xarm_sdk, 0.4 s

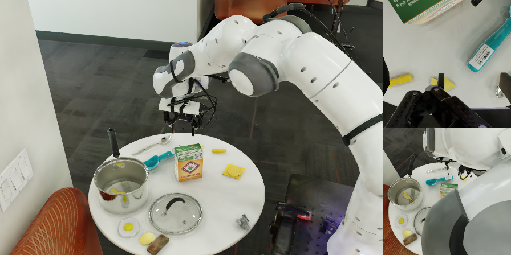R 602 -375 104, -1 4 -100, 99 12 -1, 72. Camera 188 701 973, 27 -76 -59, -94 -33 0
arm.set_servo_cartesian([602.3, -374.7, 103.8, -179.6, -2.5, 96.6])
arm.set_gripper_position(691)

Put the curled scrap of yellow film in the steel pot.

arm.set_servo_cartesian([567.7, -431.6, 49.2, -180.0, -0.8, 81.7])
arm.set_gripper_position(751)
